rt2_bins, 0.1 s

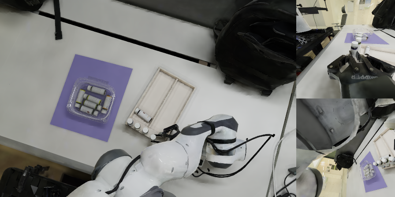R 436 -217 60, -14 94 -31, 99 13 -6, 22. Camera 353 -221 1334, 18 6 -98, 29 -96 -1

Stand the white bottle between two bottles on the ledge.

0 128 127 128 127 128 129 255
